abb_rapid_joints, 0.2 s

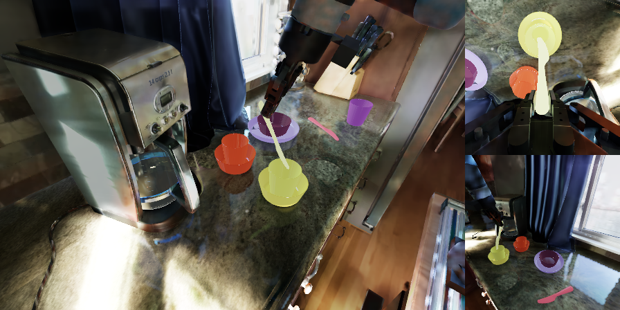R joints -181 -101 114 -122 -84 165, 476 151 236, 33 10 -94, -26 96 1, 20. Camera 251 516 429, 54 -59 -60, -74 -67 -1
MoveAbsJ [-181.2,-101.5,114.1,-121.7,-83.7,164.7], vmax, fine, tool0;
g_MoveTo 20.1;

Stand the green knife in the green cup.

MoveAbsJ [-181.4,-100.7,117.3,-125.6,-83.5,164.7], vmax, fine, tool0;
g_MoveTo 0.0;
